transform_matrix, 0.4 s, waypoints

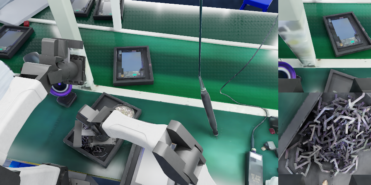R 205 141 33, 11 23 -97, 95 26 17, 21. L 341 277 237, 76 0 -65, 1 -100 0, 26. Camera -79 -24 771, 59 11 -80, 18 -98 0
right matrix: -0.286 0.952 0.112 0.205 0.939 0.256 0.229 0.141 0.189 0.171 -0.967 0.033; gripper: 0.021
left matrix: 0.649 0.007 0.761 0.341 0.006 -1.000 0.004 0.277 0.761 0.002 -0.649 0.237; gripper: 0.026

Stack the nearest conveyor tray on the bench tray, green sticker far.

right matrix: -0.217 0.969 0.121 0.208 0.948 0.180 0.261 0.120 0.231 0.171 -0.958 0.096; gripper: 0.020
left matrix: 0.654 0.039 0.756 0.346 0.048 -0.999 0.011 0.273 0.755 0.029 -0.655 0.233; gripper: 0.034
